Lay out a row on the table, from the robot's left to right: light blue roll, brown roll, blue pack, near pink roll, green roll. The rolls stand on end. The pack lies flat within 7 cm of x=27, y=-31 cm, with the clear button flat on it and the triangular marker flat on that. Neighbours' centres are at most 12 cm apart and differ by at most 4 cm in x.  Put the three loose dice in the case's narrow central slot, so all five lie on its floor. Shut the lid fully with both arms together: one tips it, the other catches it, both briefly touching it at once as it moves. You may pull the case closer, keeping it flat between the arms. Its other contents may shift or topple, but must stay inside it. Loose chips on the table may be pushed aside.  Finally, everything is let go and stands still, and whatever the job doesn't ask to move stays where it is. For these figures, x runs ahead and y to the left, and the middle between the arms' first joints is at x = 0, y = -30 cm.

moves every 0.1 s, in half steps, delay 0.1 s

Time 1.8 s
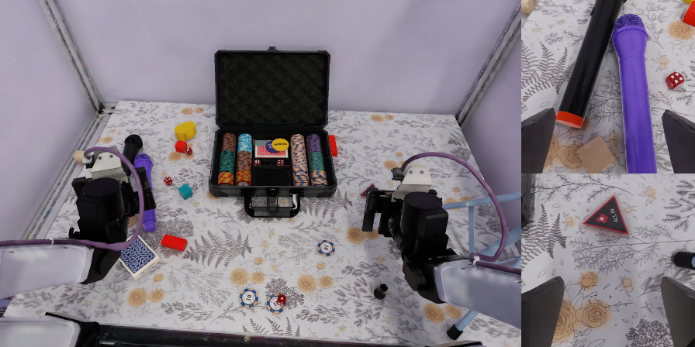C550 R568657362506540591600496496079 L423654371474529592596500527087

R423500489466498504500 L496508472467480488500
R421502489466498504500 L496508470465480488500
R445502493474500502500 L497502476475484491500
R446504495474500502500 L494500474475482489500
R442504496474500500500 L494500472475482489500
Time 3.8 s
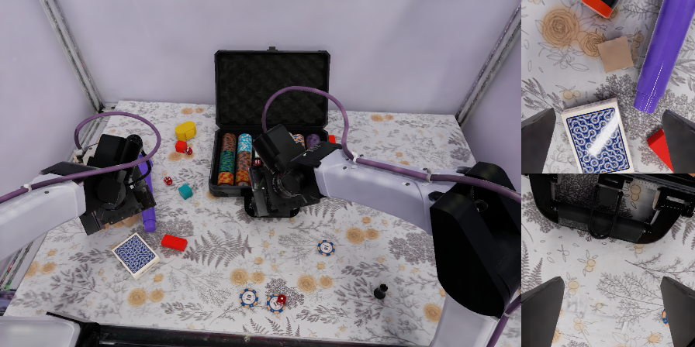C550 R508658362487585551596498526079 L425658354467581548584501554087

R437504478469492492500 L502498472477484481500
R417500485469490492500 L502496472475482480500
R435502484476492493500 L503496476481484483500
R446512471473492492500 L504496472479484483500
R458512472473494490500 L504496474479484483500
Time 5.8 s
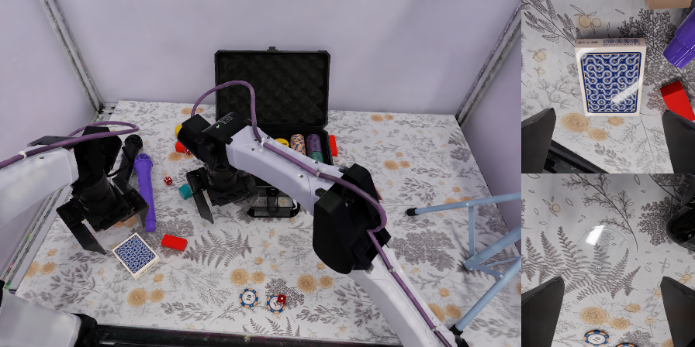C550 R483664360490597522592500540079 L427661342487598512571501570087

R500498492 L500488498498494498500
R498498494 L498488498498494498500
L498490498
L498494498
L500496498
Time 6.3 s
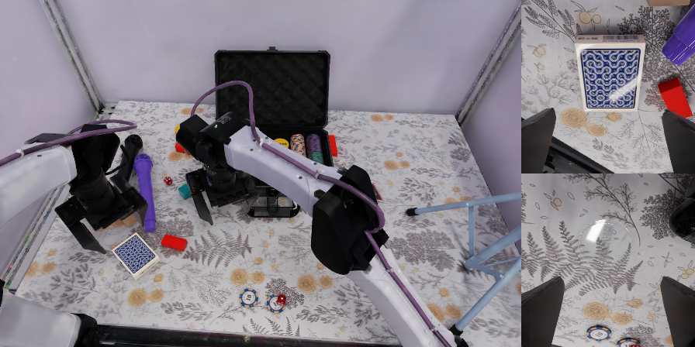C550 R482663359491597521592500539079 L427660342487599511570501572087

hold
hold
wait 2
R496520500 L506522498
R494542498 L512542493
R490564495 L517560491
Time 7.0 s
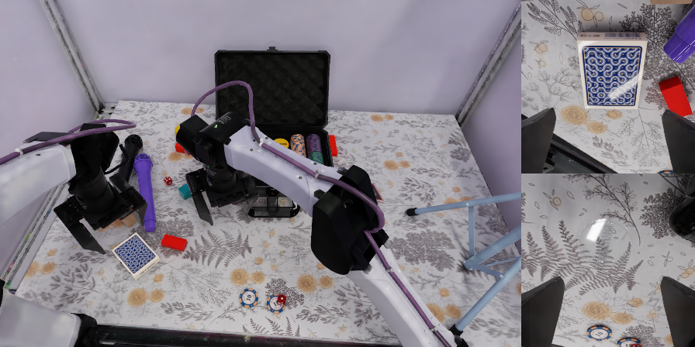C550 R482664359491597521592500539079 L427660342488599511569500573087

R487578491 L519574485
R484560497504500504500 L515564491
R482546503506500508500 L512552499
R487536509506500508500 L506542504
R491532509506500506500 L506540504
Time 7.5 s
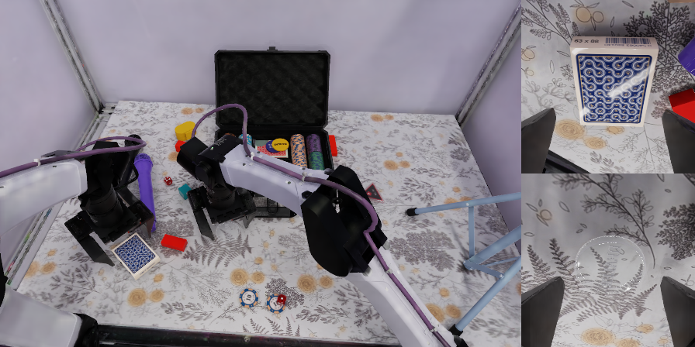C550 R482677356493598519592499540079 L430669340488599510568501573087

R491516509506500506500 L504540498
R493512508506500504500 L504540496
R494512508504500504495 L504540496
R494512508504500504495 L502540496
R498512506504500502492 L502532496
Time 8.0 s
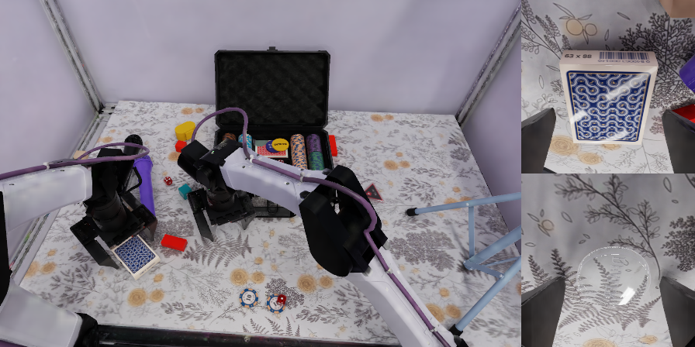C550 R481678357491597520592500540075 L430675341488599510568501573087

R502512502502500500495 L502522494
R504512502502500500492 L502516494500504502494
R504512500502500500495 L502514492500504502494
R504512500502500500473 L501514490498504502492
R502512500500500498476 L501514490
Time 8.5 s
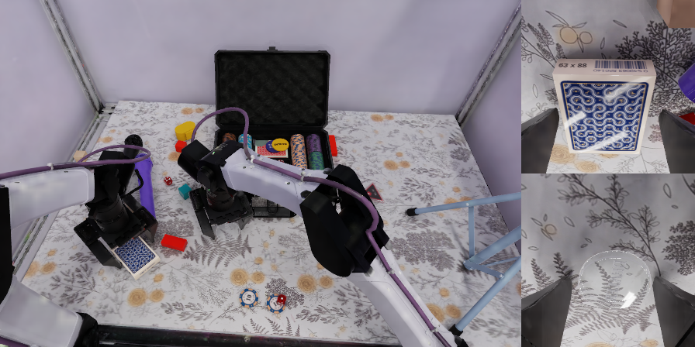C550 R481678357490597522592500540061 L430676341488599511568500573080

R502512498498500498482 L501512490498502502494
R502512498498500498489 L500508494
R502492498498500498489 L498504498500502502472
R502470498498500498489 L498502500500500502474
R502440498 L498500500500500502481
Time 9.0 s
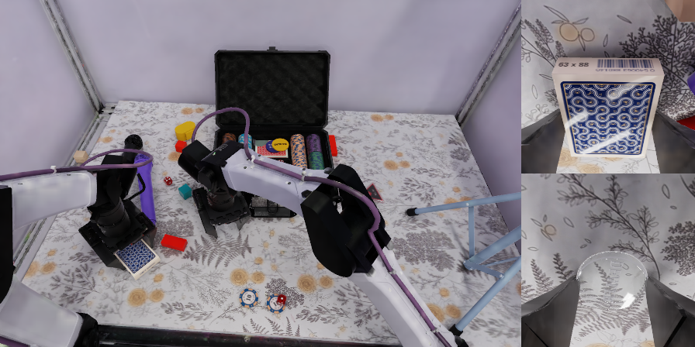C550 R481678357490597522592500540055 L430677340488599510569501572065

R502410498 L498500500500500502485
R502404498 L498500500500500500485
R504418496 L498486500500500500485
R511448489 L498472500
R515468487496500496490 L498452500
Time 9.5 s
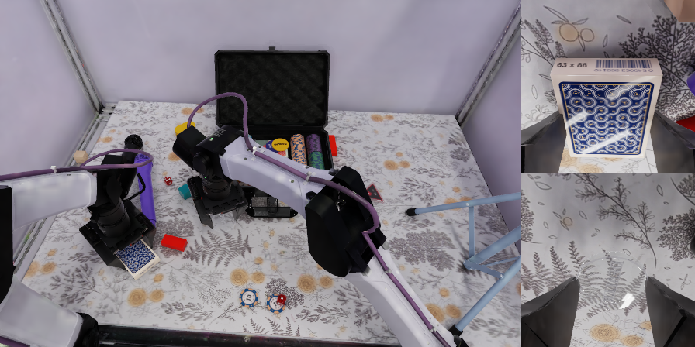C550 R479669358490597523592500540055 L430677340488599510569501572065

R509470491 L498436500
R506468494 L500428506
R504468496 L500430508
R502470498 L500440504
R500476500 L500448500
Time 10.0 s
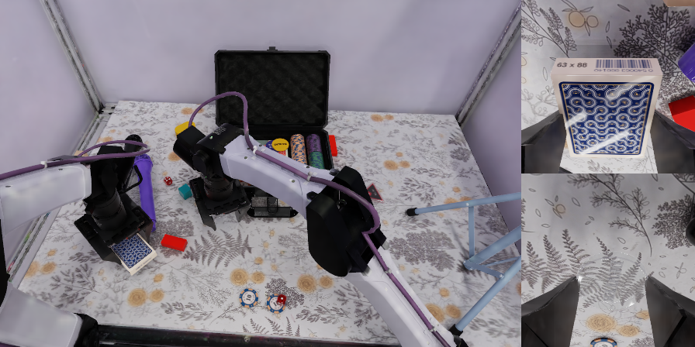C550 R481668357491597521592499540055 L430670340487599510569502572065

R500484500 L502452500
R500488500 L502452502
R498488502 L502452504
R496490502 L502452506
R496490502 L502456508
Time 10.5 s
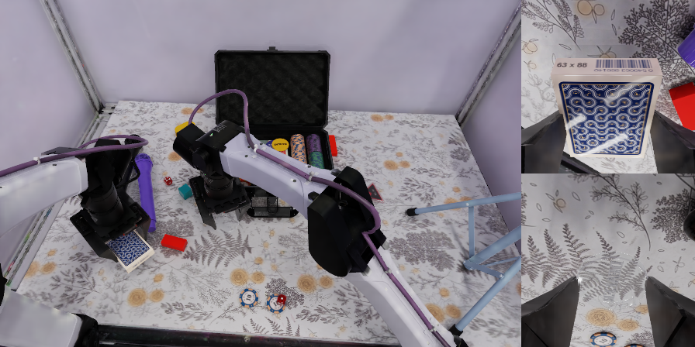C550 R481667357492598520592499540055 L430666339487599508569503572065

R496490502 L502462506
R498490504 L502468506
R498490504 L502470506506500498490
R498490502 L502472508506500498490
R496490502 L503472510508500498490
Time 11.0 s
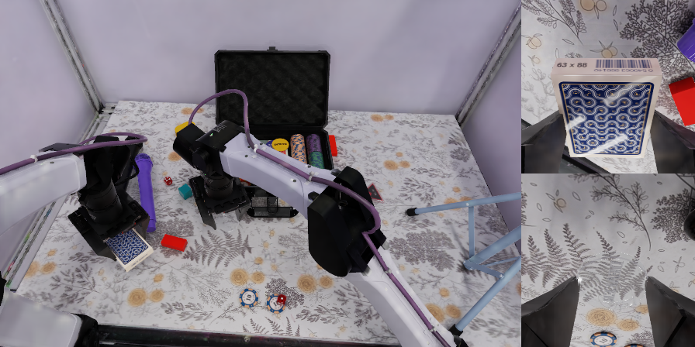C550 R481667357492598520592499540055 L430665339487599507569504572065

R496490502 L503474510508500498490
R498492502 L502484504
R498496502 L502494500
hold
hold
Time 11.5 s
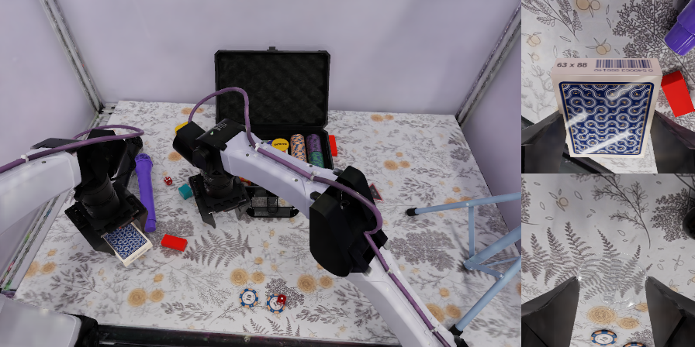C550 R481666357491597521592500540055 L430661340487599511569501572065

hold
hold
hold
hold
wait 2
R502504498
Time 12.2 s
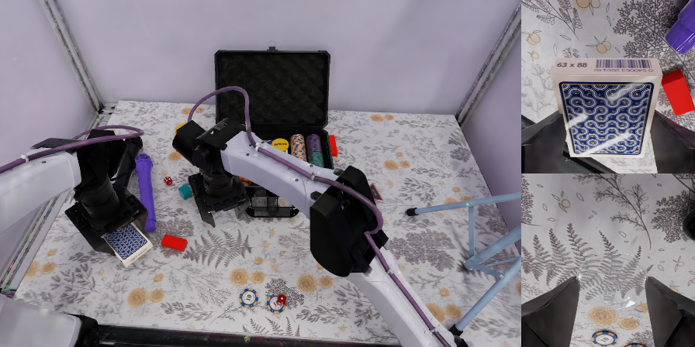C550 R480665357490597522592500540055 L430661340488599511569501572065

R524502493500502498490 L520494503500508500490
R547502487 L542484501500514500490
R573498482500506498490 L568482502498522502490
R581486487502506502490 L582486497498524502490
R576484501506508506490 L578496493496522502490
R578490501504506506490 L576502491496520502490
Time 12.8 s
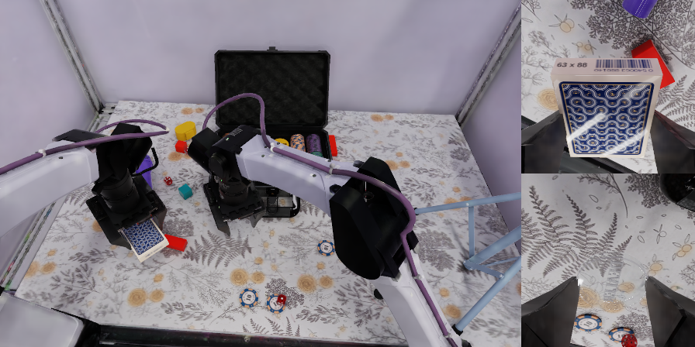C550 R493664352493598520593499537055 L444658341491599514580499559065

R580500497504504504490 L576502493496520502490
R585506489502502500490 L582502497498520502490
R564506492 L560502498498514502490
R564504494502502500490 L560502498498514502490
R568504494 L564502500498516504490
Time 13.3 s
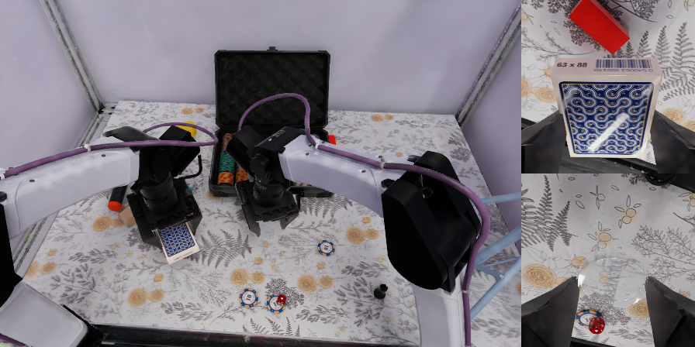C550 R507662350492597523595500532055 L459658340493599514589500546065

R585510485498502498490 L580502501500522504490
R570506490 L562502496500518504490
R568504492500502500490 L558504496500516504490
R571506488 L558502500500516502490
R589512477498502498490 L578500503500522502490
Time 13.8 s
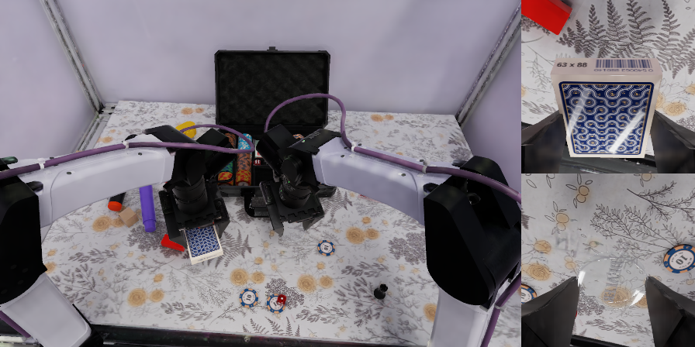C550 R520661347492597523596501529055 L473658341495599515595500533065

R571508484 L562504500500518504490
R569506488 L560504496498520504490
R569508486498498498490 L560504496498520504490
R589514479496500496490 L574502499498526504490
R573512482496500494490 L558504496498522504490
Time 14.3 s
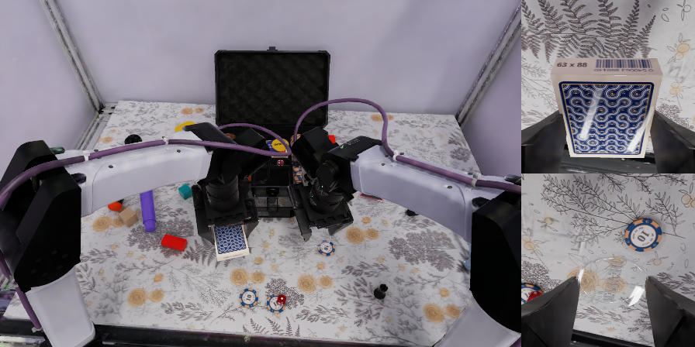C550 R535660343492597524597501525055 L489658342498599517598499519065

R571510484496500496490 L556514493498524504490
R573512480496498496490 L554520493498524504490
R590516472494500496490 L568526500498526504490
R575514477494500496490 L554522499498522504490
R571510480494498496490 L546534495498520504490
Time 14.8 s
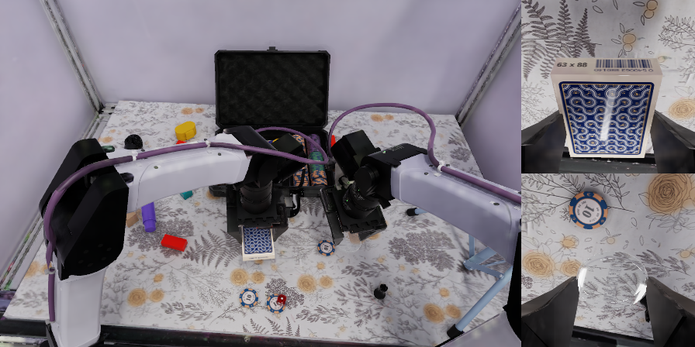C550 R550659341494596527598501519055 L503662341500599517600500504065

R571512476492496496490 L536542496498518504490
R568518470490496497490 L532540502500516502490
R570516470490498497490 L530546504502514500490
R560514470490496497490 L522546503502510500490
R540518471488494497490 L516544503502508498490
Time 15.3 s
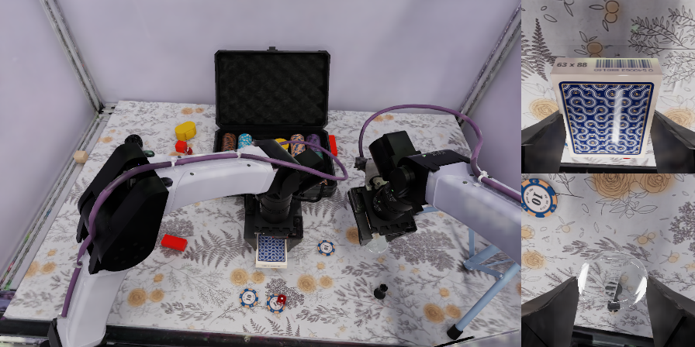C550 R561657340495596529599501517055 L508669340499599516600502496065

R524520474486494497490 L508550502
R509522477486492499490 L500554500
R505522478486494499490 L494556496
R505522480486494499490 L492546496
R505522480486496499490 L494532496
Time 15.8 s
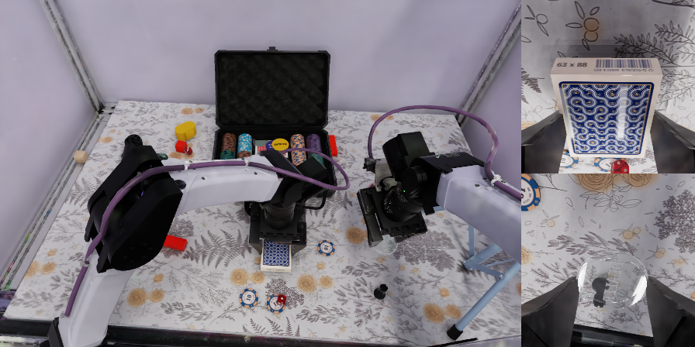C550 R564657339494596529598500518055 L510675341500599516600500494065

R505520482488496499490 L494522494
R503518486490498499490 L492518494
R504514492492500498490 L490518493498502504515
R502506496 L488518493498502504515
L488516493498502504514
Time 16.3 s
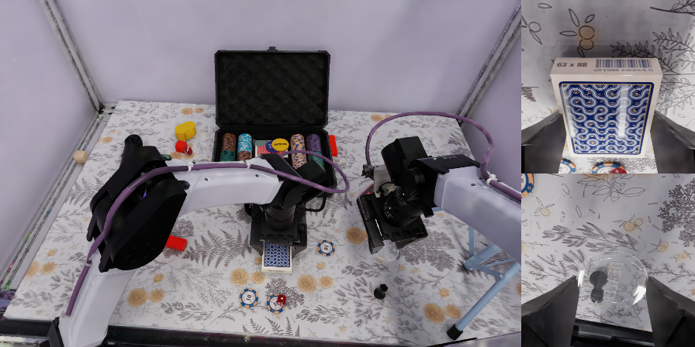C550 R564660336495597523598501520055 L510677341501599517600500494077

L492512494
R498498504 L496478498
R498496504 L498448502
R498496504 L485424513504494500500
R498496504 L475400524510490497500
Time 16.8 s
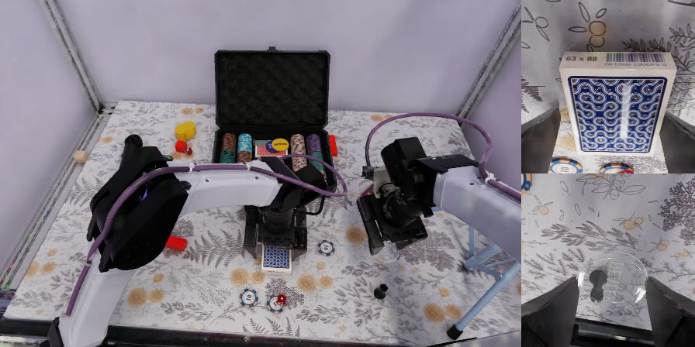C550 R565660336495597522598501520055 L509676340499599515600502493079

R498498504 L466392530514486497500
R488498505 L447392547520480497500
R478498505502498500490 L434400562526474496500
R468498506 L424416569528470498500
R472498506 L435440552522474501500
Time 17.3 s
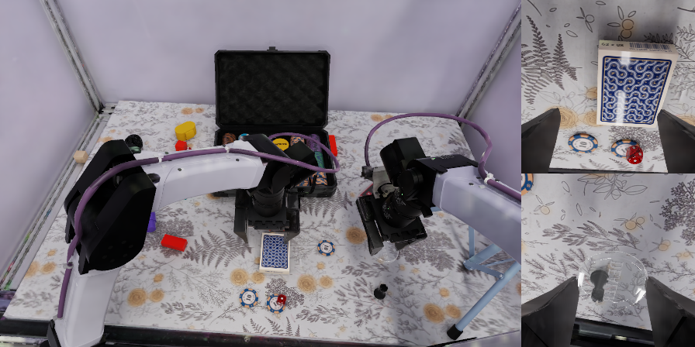C550 R563660336494597522598501521055 L502663347499597523600501501079

R461496510502498500490 L431458550522472503500
R451494513504498500490 L427470553524472505500
R437492516504496500490 L416472561526468504500
R451490517506500500490 L437466556526472500500
R445490519506502500490 L442464564530472498460
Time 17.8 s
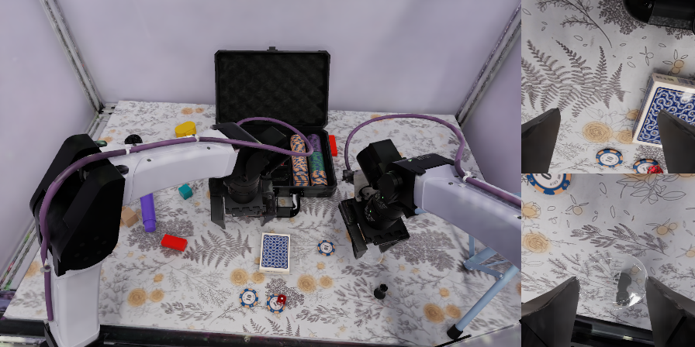C550 R554661335493598519596502527055 L488662354491595530599505515079

R435490522508502500490 L440468564532472500460
R417492523508498500490 L426472571532468502466
R433492518506498502490 L440470560528472500494
R435492520508500502490 L438466564530472500500
R431490524508502502490 L436468564532472502500
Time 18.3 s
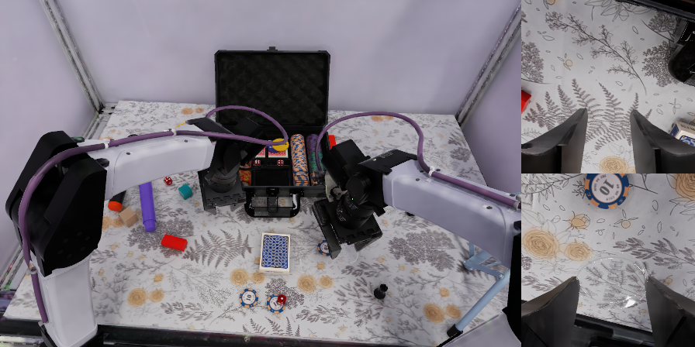C550 R542662335492598518595502531055 L478661363484591538596505528035

R414490527508500502490 L422468571534468504500
R429490522508498502490 L438468560530472502500
R433492518508500500490 L436466562530472504500
R433492518508500500490 L434464564530472506500
R415490523508498500490 L420466571533468508500
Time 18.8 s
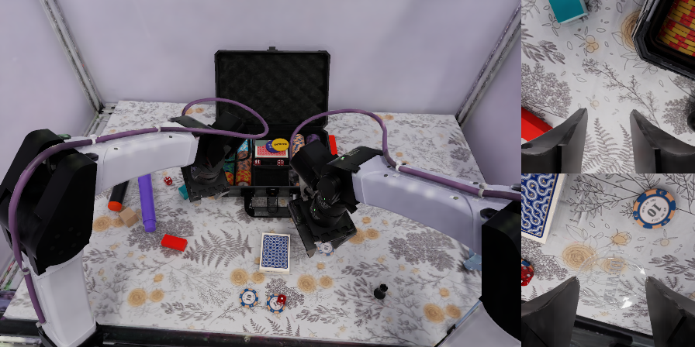C550 R530661338492598519594501534055 L468662371476586545592505540035

R431492516506498500490 L433466558528472506500
R441494512 L431470558529472508500
R448492509504502500490 L431472558531472510500
R439492514506500500490 L416474567533466512500
R449492511 L429478554527470510500
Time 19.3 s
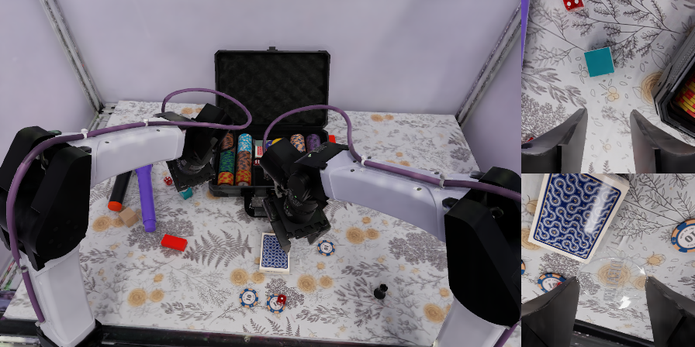C550 R517662340490598520592501538055 L456660380465579550585504552035

R456494507 L433482554525472511500
R470492506504502498490 L443492548523476511500
R471492510 L443498548521476511500
R472492508 L441498546519476511500
R476494505 L450496537517480509500
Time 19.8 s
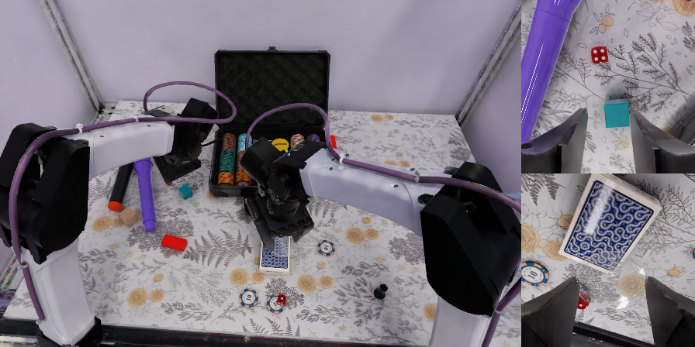C550 R511662340490597520592501540055 L447660387456573552579503562035

R486494505 L458496533517482509500
R490492507 L464492530516484507500
R494492506 L466494526514484507500
R492492506 L465498524512484507500
R492492506 L465498522512484507500
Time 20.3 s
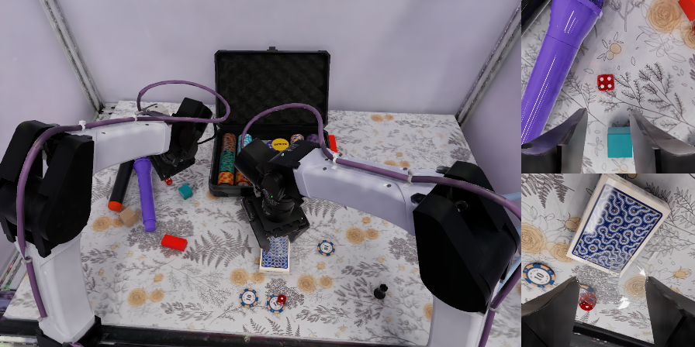C550 R510662340490598519592501540055 L443661391451570553575503566035

R492492506 L467498522512486507500
R494494506 L469494520512486507500
R496496504 L473492518510488505500
L477492513508488506500
L479492511508490506500
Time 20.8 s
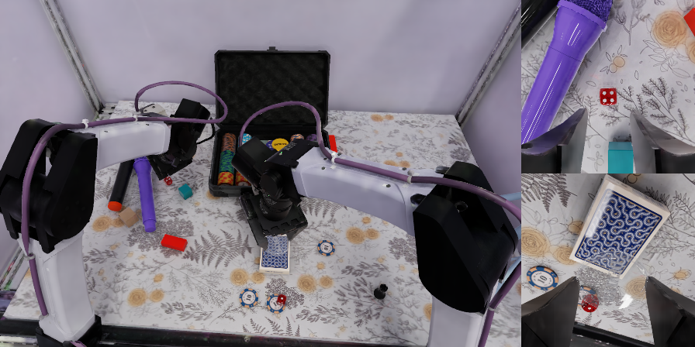C550 R509661341491597522592500539055 L441662393449568553574503568035

L481488511508490504500
L481486511508490504500
L481486511508490504500
L485488509508492504500
L491490509508494502500
